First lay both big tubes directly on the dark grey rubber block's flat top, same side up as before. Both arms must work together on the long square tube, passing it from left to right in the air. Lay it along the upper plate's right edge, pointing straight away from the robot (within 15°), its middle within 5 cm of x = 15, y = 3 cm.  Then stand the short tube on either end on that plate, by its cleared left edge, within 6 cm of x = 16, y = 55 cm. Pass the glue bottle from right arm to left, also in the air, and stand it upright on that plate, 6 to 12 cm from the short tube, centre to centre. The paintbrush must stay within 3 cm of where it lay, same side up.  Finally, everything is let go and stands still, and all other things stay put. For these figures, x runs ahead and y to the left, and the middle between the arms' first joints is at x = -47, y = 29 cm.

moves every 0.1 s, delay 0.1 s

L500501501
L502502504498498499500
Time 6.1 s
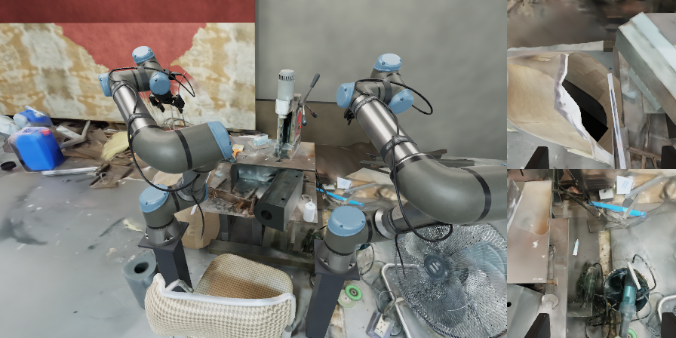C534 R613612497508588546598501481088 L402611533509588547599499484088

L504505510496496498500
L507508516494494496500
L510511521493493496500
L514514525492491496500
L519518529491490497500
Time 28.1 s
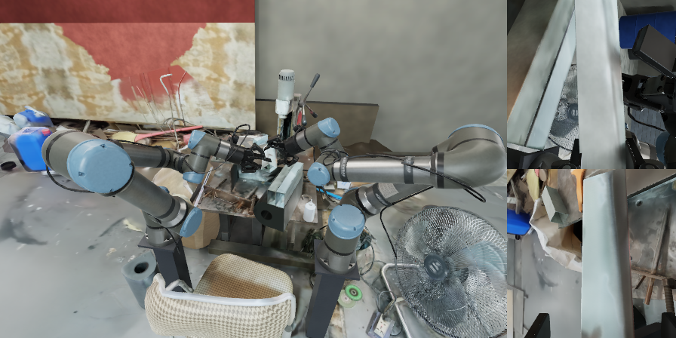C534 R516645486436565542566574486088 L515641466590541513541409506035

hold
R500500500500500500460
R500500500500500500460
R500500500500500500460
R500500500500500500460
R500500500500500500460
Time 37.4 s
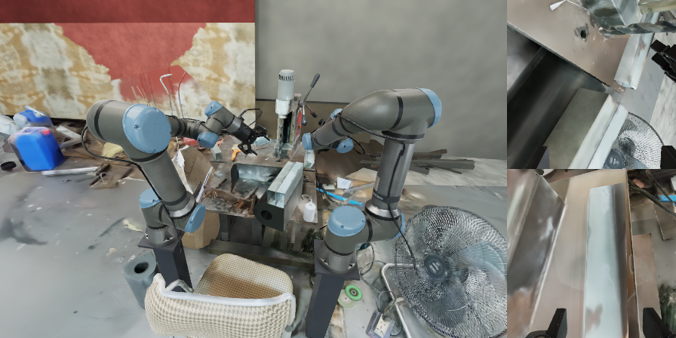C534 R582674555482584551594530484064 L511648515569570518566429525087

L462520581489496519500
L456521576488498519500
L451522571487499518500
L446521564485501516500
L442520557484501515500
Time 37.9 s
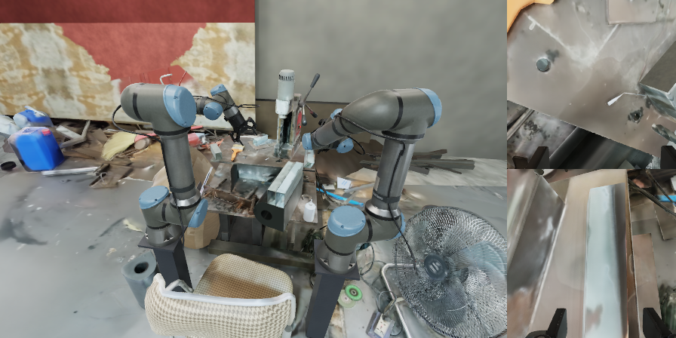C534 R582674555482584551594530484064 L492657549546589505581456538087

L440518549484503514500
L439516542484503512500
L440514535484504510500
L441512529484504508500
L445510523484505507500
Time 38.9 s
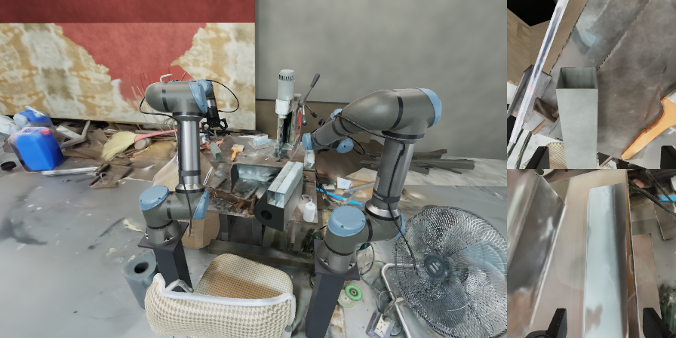C534 R582674555482584551594530484064 L445668574520589458592498539087

L485500503496502500500
L493500502
L498500501
hold
hold
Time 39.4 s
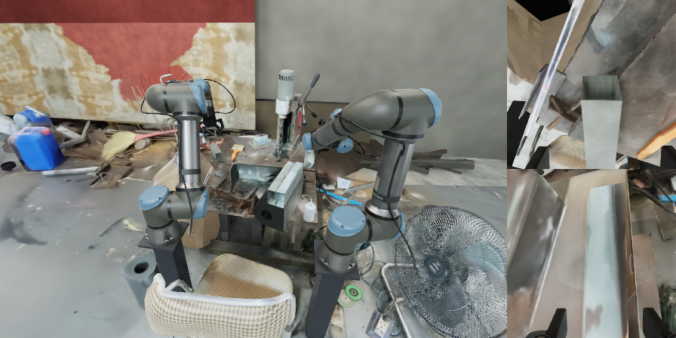C534 R582674555482584551594530484064 L440668575518586453593500537087

hold
L501510496
L506531486
L510549474
L510544474
L505523485
L502506496
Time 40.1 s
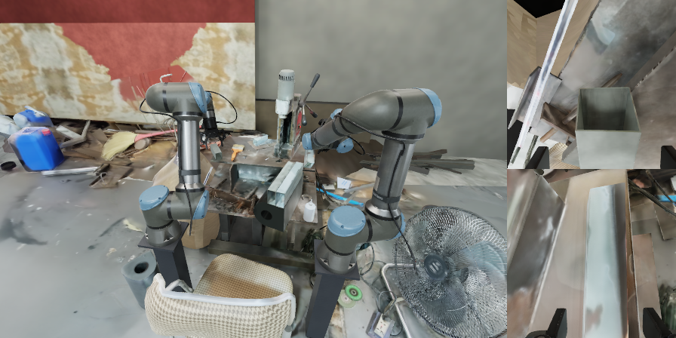C534 R582674555482584551594530484064 L442683568518586453593500537087

hold
hold
hold
L500499499500500500460
L500499499500500500460
L500500500500500500460
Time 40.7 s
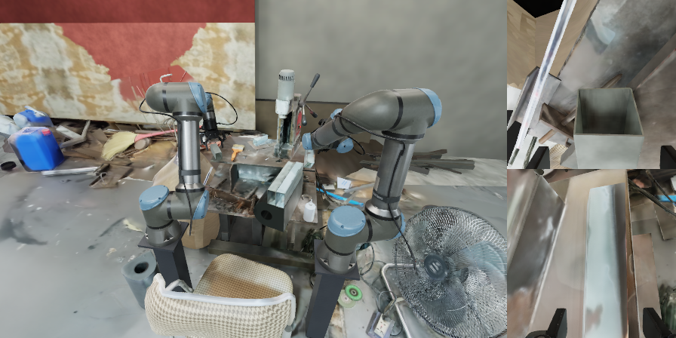C534 R582674555482584551594530484064 L442683568518586453593500537078

L500500500500500500460
L500500500500500500460
L500500500500500500460
L499498500500500500461
L499498501500500500462
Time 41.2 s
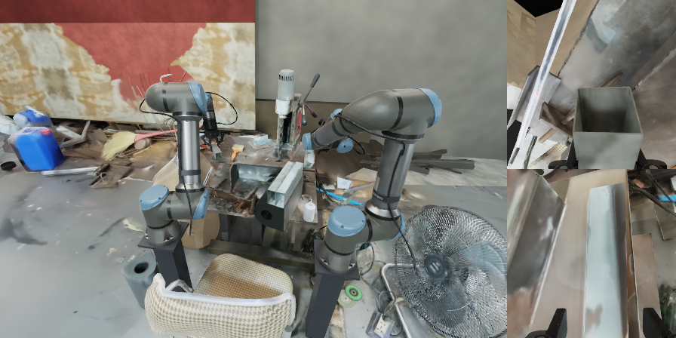C534 R582674555482584551594530484064 L443683567518586453593500537038

L499498500500500500462
L499498501
L500494503503501501490
L501488504507502501490
L502486505508502501490
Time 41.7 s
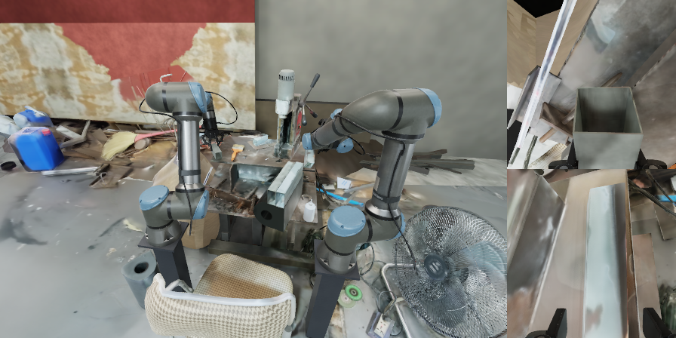C534 R582674555482584551594530484064 L443681568517588456593500536038

L503487506512502502490
L505489509515503503490
L504490507515503503490
L505490508515503502490
L504490509516503502490
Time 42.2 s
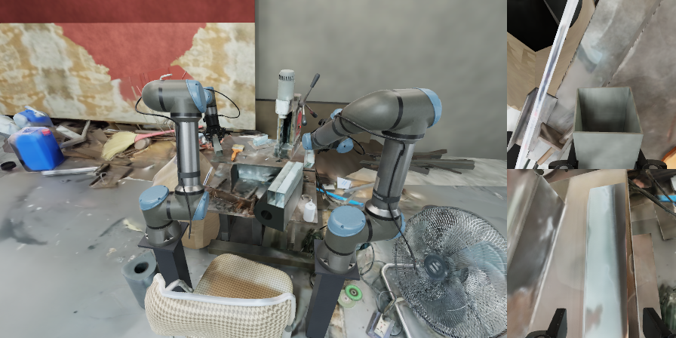C534 R582674555482584551594530484064 L444676571513596473595496532038

L504491508514503502490
L504491508515503503490
L505491510517504503490
L505492508514503502490
L504493508515503502490
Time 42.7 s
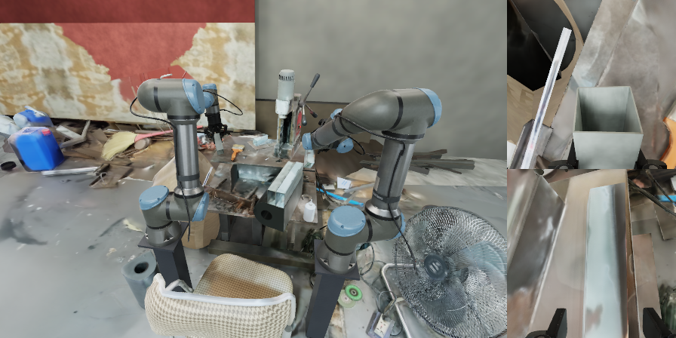C534 R582674555482584551594530484064 L446672575508600496596493526038

L504492509517503503490
L506490512523505504490
L507490513522505504490
L507492512521505503490
L506493511520504503490
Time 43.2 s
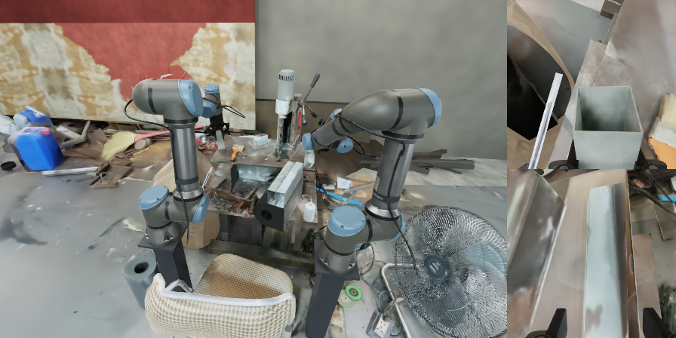C534 R582674555482584551594530484064 L449669580504597524598492518038

L504495508514503502490
L504496507513503502490
L504496507513503502490
L504496507515503503490
L502497505509502502490
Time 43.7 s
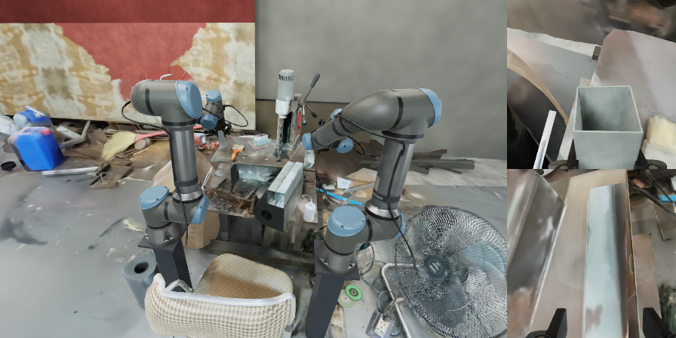C534 R582674555482584551594530484064 L451667583502588547599492511038

L502498505508502502490
L502499505509502501490
L503499506511502502490
L503499505510502502490
L502500504506501501490
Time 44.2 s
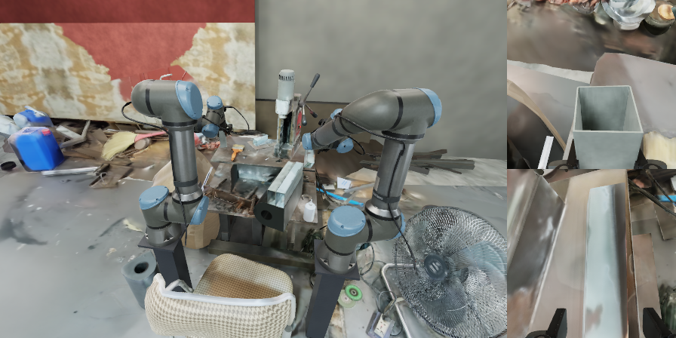C534 R582674555482584551594530484064 L452665586501580560600494507038

L502500503506501501490
L501500504506501501490
L502500504508502502490
L501500504507502501490
L502500503507502501490
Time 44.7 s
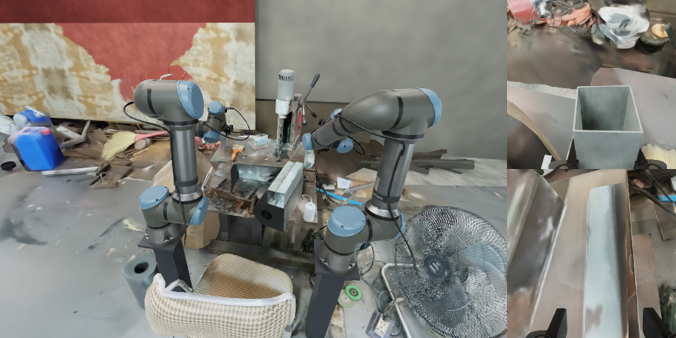C534 R582674555482584551594530484064 L453665588501573568600495504038

L501500503506501501490
L501501502504501501490
L501499504510502502490
L502496505517503503490
L502496505519504503490
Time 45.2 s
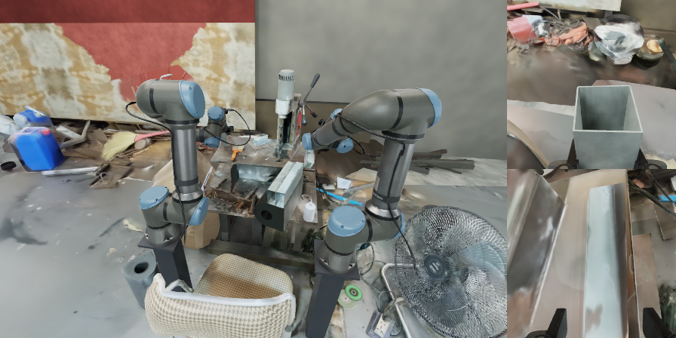C534 R582674555482584551594530484064 L454664589501564577600496501038

L502496503515503503490
L501499502508502502490
L500501501504500501490
hold
hold
